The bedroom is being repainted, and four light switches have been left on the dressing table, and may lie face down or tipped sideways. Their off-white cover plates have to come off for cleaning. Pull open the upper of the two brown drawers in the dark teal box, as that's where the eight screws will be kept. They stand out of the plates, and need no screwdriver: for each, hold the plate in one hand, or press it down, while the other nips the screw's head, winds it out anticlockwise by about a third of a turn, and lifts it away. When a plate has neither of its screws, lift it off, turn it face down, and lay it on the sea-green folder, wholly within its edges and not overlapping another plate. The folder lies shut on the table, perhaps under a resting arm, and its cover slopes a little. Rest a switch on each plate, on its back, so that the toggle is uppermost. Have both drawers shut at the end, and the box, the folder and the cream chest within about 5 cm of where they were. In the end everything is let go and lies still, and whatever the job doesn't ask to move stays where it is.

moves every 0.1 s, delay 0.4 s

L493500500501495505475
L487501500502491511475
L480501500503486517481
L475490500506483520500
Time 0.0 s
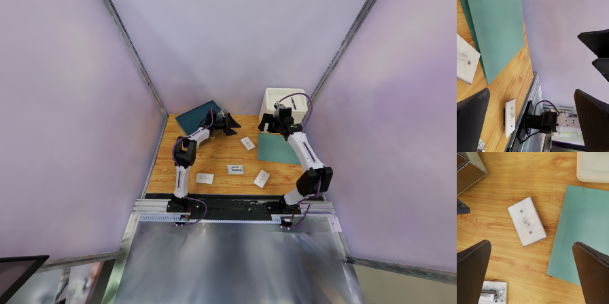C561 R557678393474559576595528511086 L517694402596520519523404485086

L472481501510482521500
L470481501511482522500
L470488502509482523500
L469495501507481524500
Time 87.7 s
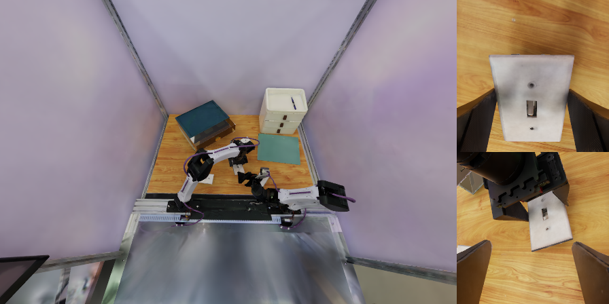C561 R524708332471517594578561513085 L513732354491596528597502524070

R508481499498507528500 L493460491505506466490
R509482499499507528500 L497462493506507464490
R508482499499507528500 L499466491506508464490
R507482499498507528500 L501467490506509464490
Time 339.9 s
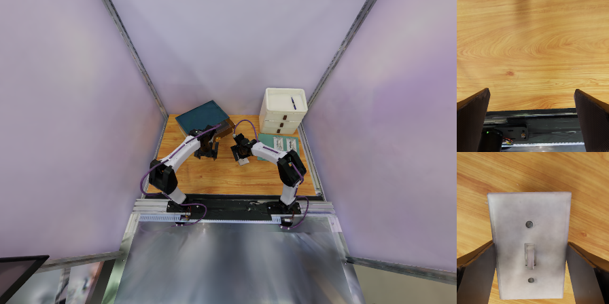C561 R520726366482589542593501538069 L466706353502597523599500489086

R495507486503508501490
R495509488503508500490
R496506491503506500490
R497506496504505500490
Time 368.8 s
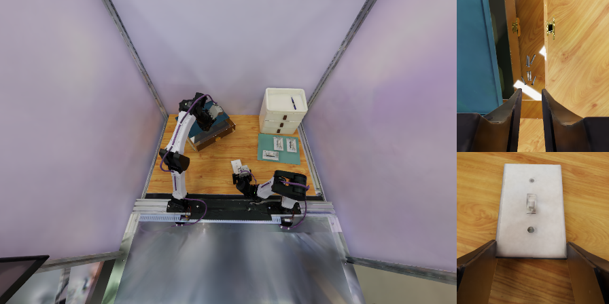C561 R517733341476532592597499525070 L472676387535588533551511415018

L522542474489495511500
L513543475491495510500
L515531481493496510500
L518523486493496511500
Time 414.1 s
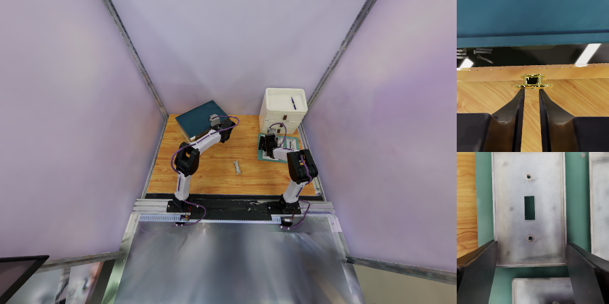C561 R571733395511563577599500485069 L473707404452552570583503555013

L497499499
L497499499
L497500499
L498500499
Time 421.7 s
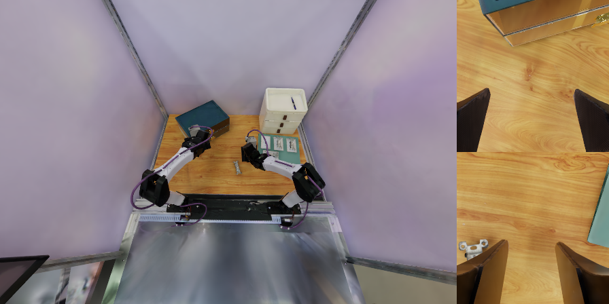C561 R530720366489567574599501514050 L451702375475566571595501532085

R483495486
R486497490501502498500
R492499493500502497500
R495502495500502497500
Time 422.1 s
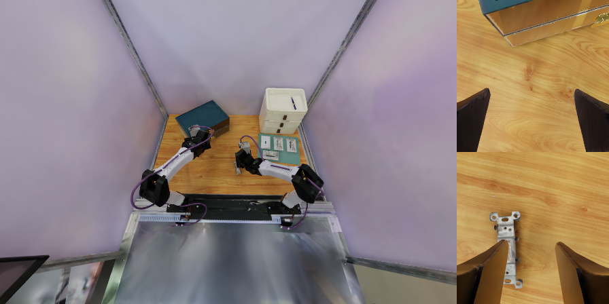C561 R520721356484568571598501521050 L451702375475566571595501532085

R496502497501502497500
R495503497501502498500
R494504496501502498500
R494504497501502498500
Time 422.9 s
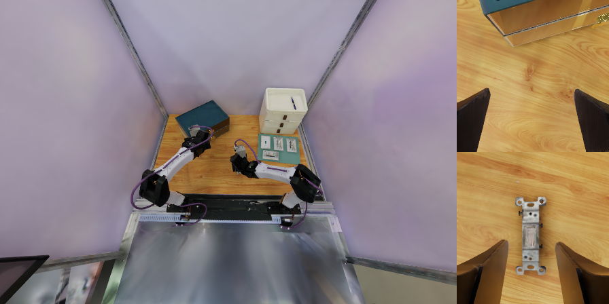C561 R514722351482569570597502524050 L450702375475566571595501532085

R499498503502503499500
R499498503502503499500
R499498503502503499500
R498498503502502499500
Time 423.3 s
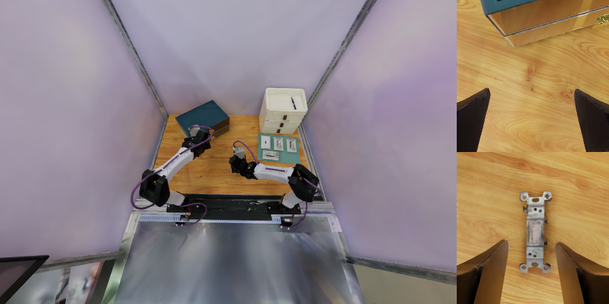C561 R513723350482570569597501525050 L450702375475566571595501533085

R498497502
R500498501
hold
hold
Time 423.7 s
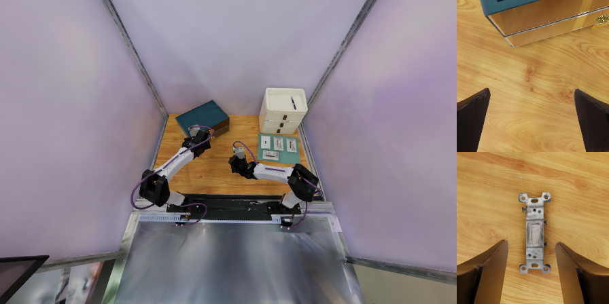C561 R513723350483569570597500523050 L450702375475566571595501533085

hold
hold
R502507502
R503512505
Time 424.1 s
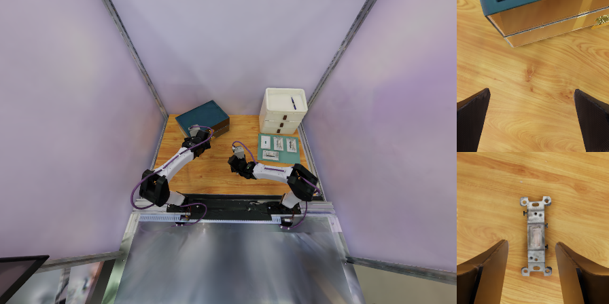C561 R513722351484568571598500522050 L450702375475566571595501533085

R503520506
R503527506
R503529504
R505528503
R503521503
R502515503
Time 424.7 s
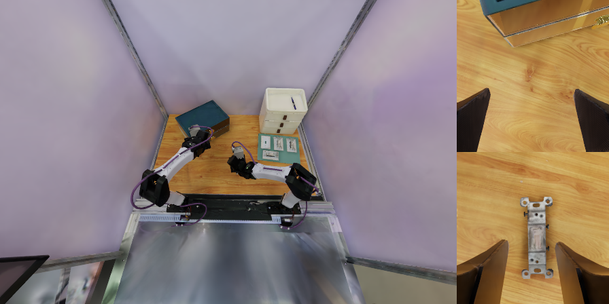C561 R512725351484568571598500522050 L450702375475566571595501533085

R503511502
R504509501
R505508500
R506508500
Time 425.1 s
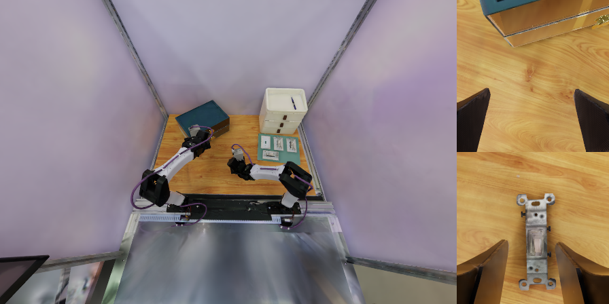C561 R512731352485568571598499522050 L450702375475566571595501533085

R506508500
R506508500
R505507500499499499460
R502505499499499500460
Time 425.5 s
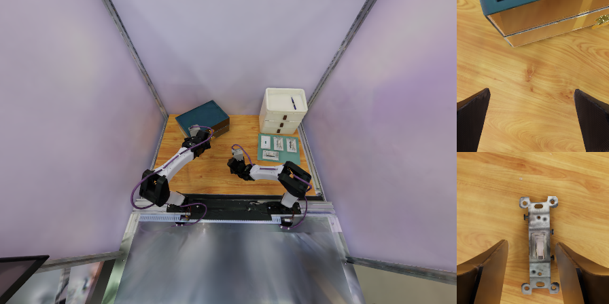C561 R512731352484568572598500522050 L450702375475566571595501533085

R499503499499499500471
R499502498499499500488
R500502498499499500488
R500502498499500500488
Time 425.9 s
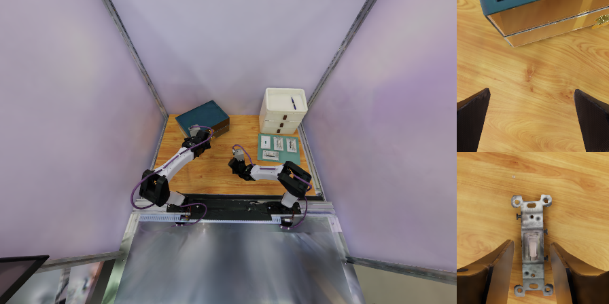C561 R514733352485568572598499521021 L450702375475566571595501533085

R500497498
R500493498
R500487498
R500481498
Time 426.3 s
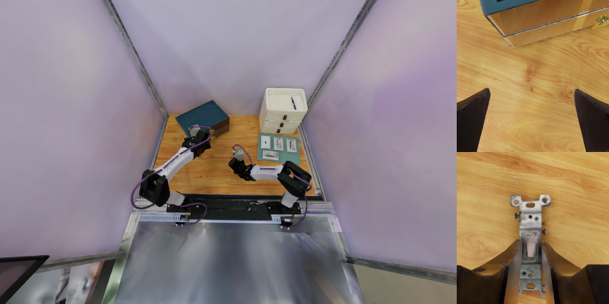C561 R513733352484568572597499522021 L450702375475566571595501533085

R500474499
R500468499
R499469501
R497470503502501503490
R496475504503501503490
R496477504503501503490
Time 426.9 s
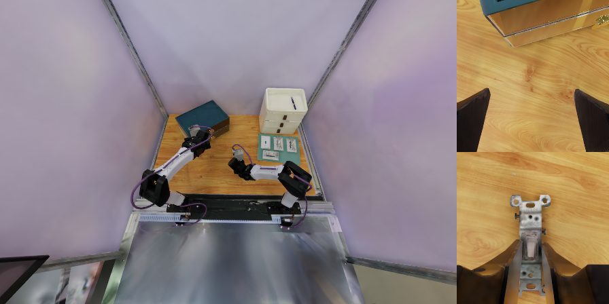C561 R514732351486570570597497523021 L450702375475566571595501533085

R495477505503501504490
R494477506504501504490
R494478506504501504490
R496485504503501503490
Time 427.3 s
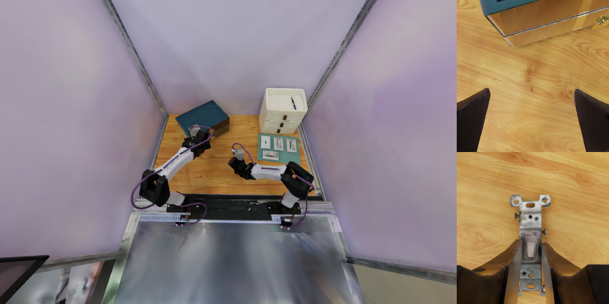C561 R515731351486571569597497523021 L450702375475566571595501533085

R500494502
R502501500
R503502500
R502502500
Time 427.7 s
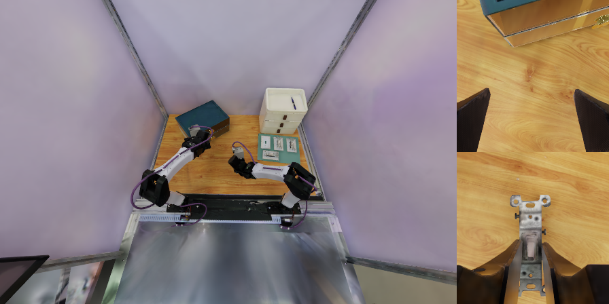C561 R513725352483569571597500523021 L450702375475566571595501533085

R502502501
R501501501
R502501501
hold
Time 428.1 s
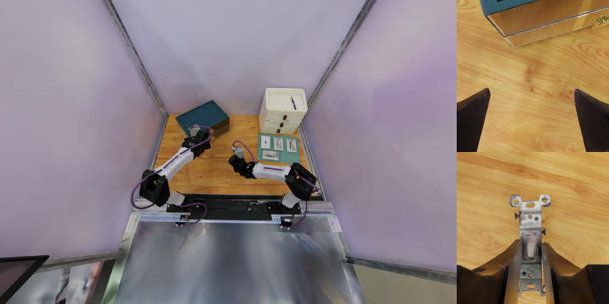C561 R513725352483569571597500523021 L450702375475566571595501533085

hold
hold
hold
R500491500500501500490
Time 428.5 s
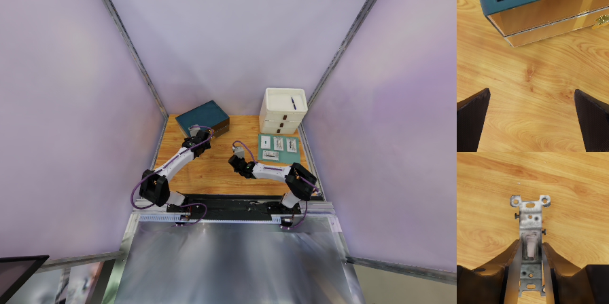C561 R513724352484568571597499523021 L450702375475566571595501533085

R500480500500502500490
R511470510501505500490
R522462521502507501490
R533468529502507501490
R539480532501507499490
R536490529500504498490
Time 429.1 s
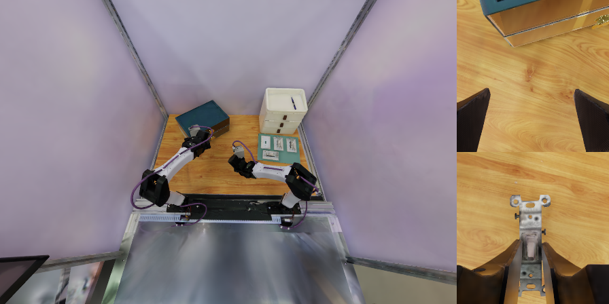C561 R514722352486569571598499521021 L450702375475566571595501533085

R530497527500501498490
R528497527500500500490
R526496528500499501490
R525496529501499502490
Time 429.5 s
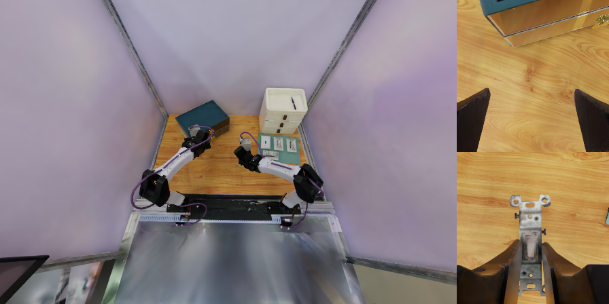C561 R526715363495566575600499508021 L450702375475566571595501533085

R523496530502498502490
R521496531502498503490
R521497533502498503490
R521498535502498503490
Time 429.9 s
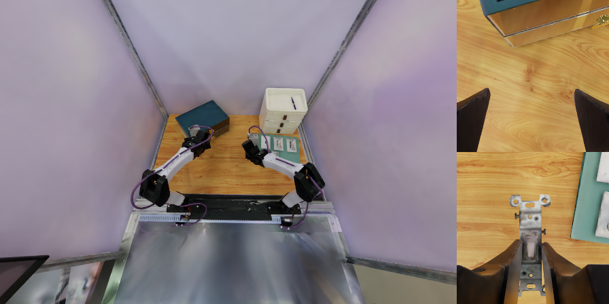C561 R538715371502567574600497500021 L450702375475566571595501533085

R520499537502498502490
R520499538503498502490
R520498539503498502490
R518497537503498502490
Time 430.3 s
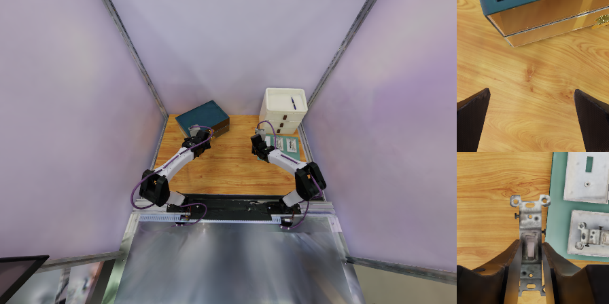C561 R550714379506566574600498494021 L450702375475566571595501533085

R518498538504498502490
R519500539504498503490
R513501533503497503490
R513505532503498502490
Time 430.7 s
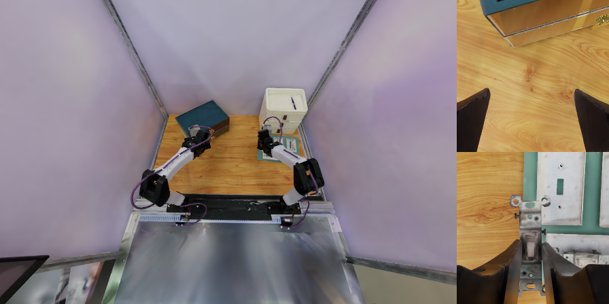C561 R561715389511566574599497488021 L450702375475566571595501533085

R510508530504497502490
R505507526504497502490
R500512521504496502490
R497512517504496502490
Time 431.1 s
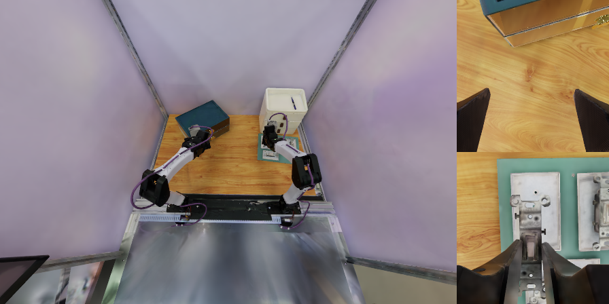C561 R570716396514566574599498483021 L450702375475566571595501533085

R494512516504495502490
R494512512503495502490
R494514509502495502490
R494515506501495502490
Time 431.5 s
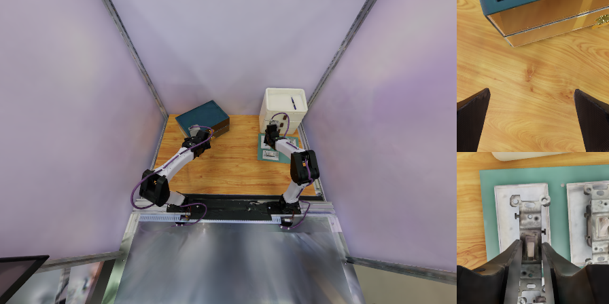C561 R573720400516565574598498481021 L450702375475566571595501533085

R494517504501495502490
R494520502500495502490
R495519501500495501490
R495518502500495501490
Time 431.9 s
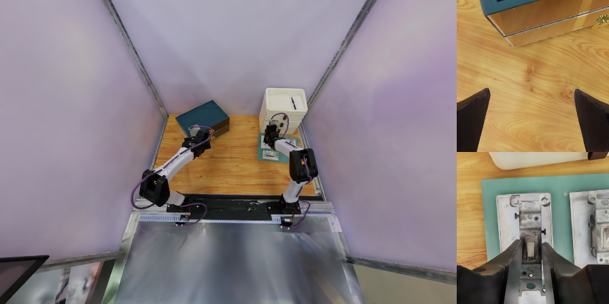C561 R573721403515563576598499481021 L450702375475566571595501533085

R495517502500495501490
R495516502500495501490
R495515501499495501490
R495513501499495501490
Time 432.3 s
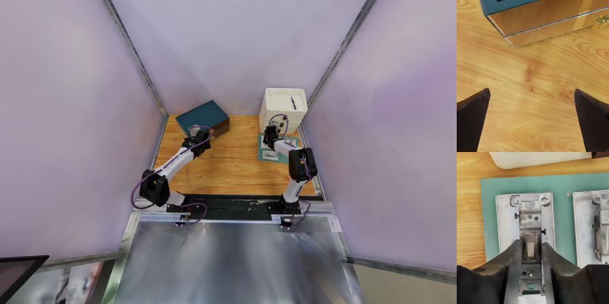C561 R573723403515563576598499481021 L450702375475566571595501533085

R495511501499495501490
R495511501499495502490
R495511501499495502490
R495510501499496501490
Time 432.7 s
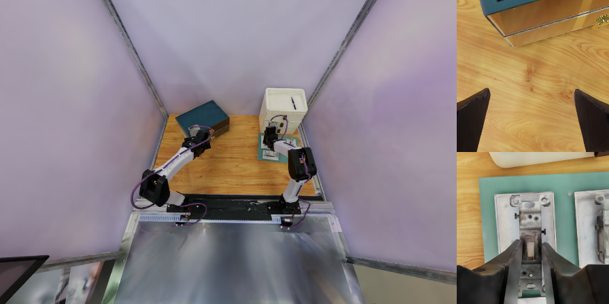C561 R573725403515563576598499481021 L450702375475566571595501533085

R496507500500497501490
R497502500
R498501499
hold
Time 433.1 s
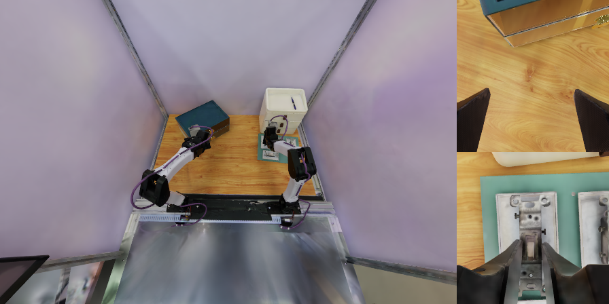C561 R572726403513563576599500483021 L450702375475566571595501533085

hold
hold
hold
hold
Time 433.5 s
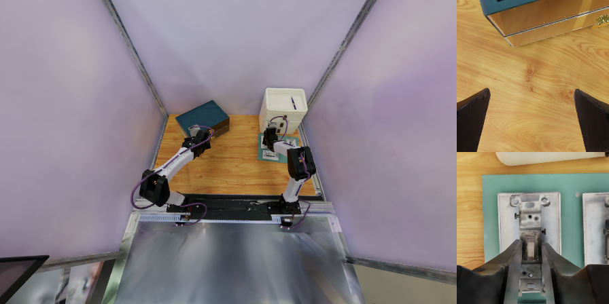C561 R572727404511562577599500485022 L450702375475566571595501533085

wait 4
R501501499499500500525
R501500499499500500525
R500500498499500499522
hold
R501493500
R502487501
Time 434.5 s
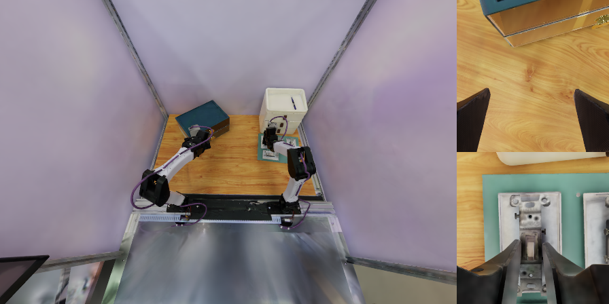C561 R571728404511563577599500486044 L450702375475566571595501533085

R502479502
R500470504
R500459507504501500500
R499450510506501501500
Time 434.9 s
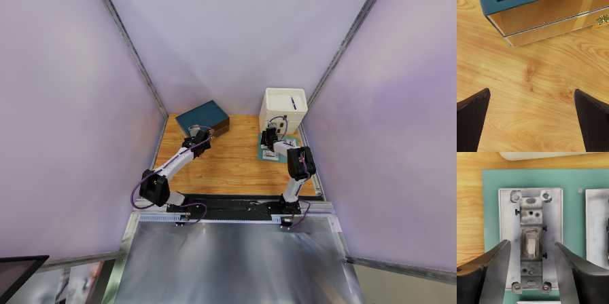C561 R571728403511564576599500486045 L450702375475566571595501533085

R496448505506498501500
R492451498505494501500
R483461484504490500500
R477469475504487500500
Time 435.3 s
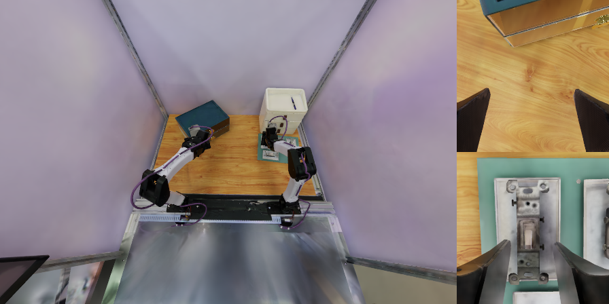C561 R572727401511568573599499486045 L450702375475566571595501533085

R472478469503486500500
R468488463501485500540
R467492463501485500540
R468493462501484500529
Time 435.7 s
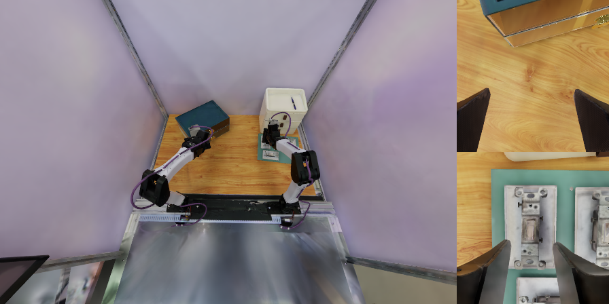C561 R570716399508565576600500490045 L450702375475566571595501533085

R475491473502488500500
R475489474502488501500
R474490472502488501500
R470494464501486500500
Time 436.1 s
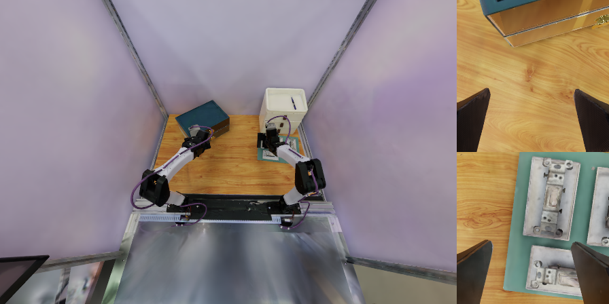C561 R563715388499566575600500502084 L450702375475566571595501533085

R475493472501488500500
R476492472502488500500
R476494471501488500500
R472497462501486500500
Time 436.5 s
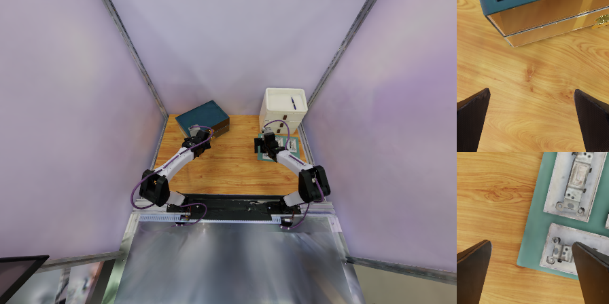C561 R555715377489566574599500515085 L450702375475566571595501533085

R477494471501489501500
R478494472501489501500
R480495474501490500500
R478498471500490500500
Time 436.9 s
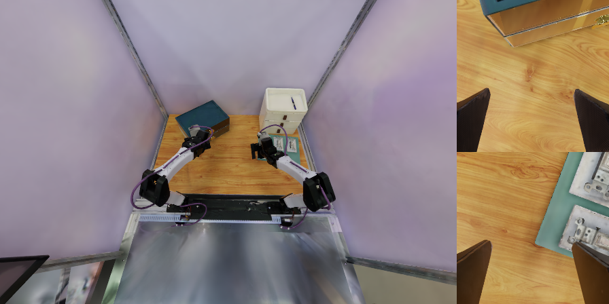C561 R549714369482566573597500525085 L450702375475566571595501533085

R480497473500491500500
R485496480501493500500
R488497484501495501500
R491497487501496501500
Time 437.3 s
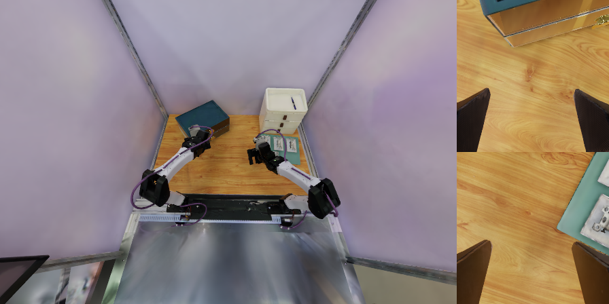C561 R541714359472566570593500537085 L450702375475566571595501533085

R492497489501497501500
R492496491501497501500
R492496491
R492496491501498501500
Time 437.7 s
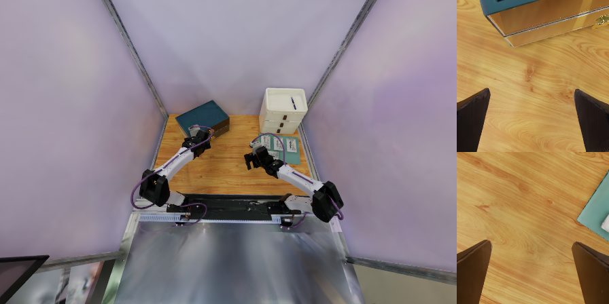C561 R537714353467567567590500544085 L450702375475566571595501533085

R493496491501498501500
R495496493
R497496496
R499496498
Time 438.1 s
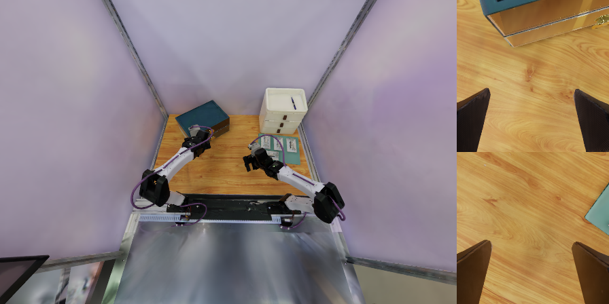C561 R535714351464567566588500547085 L450702375475566571595501533085

R499496499
R499496500
R499496500
R499496500
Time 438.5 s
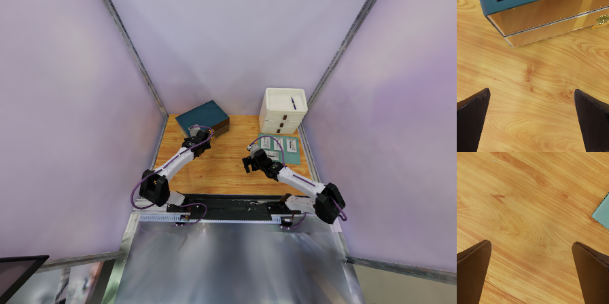C561 R533714349463567565587501549085 L450702375475566571595501533085

R500497501
hold
hold
hold
hold
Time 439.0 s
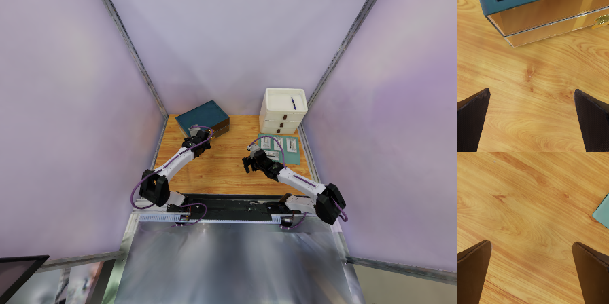C561 R533713349463566565587501549085 L450702375475566571595501533085

hold
hold
hold
hold
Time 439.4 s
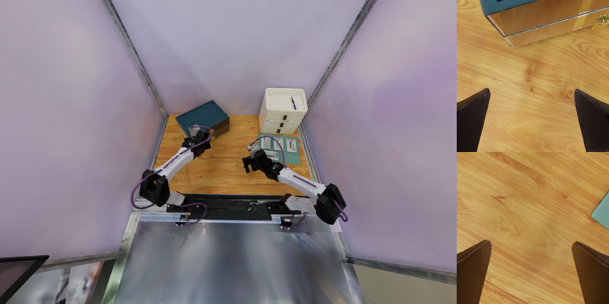C561 R533713349464566566588500548085 L450702375475566571595501533085

hold
hold
hold
hold
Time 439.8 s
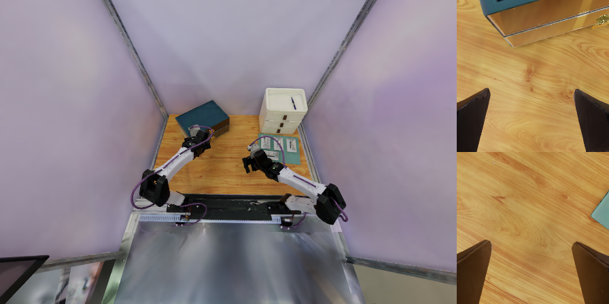C561 R533713349464566566588500548085 L450702375475566571595501533085

hold
hold
hold
hold
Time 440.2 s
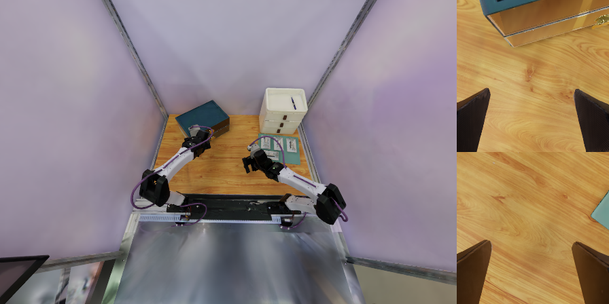C561 R533713349464566566588500548085 L450702375475566571595501533085

done
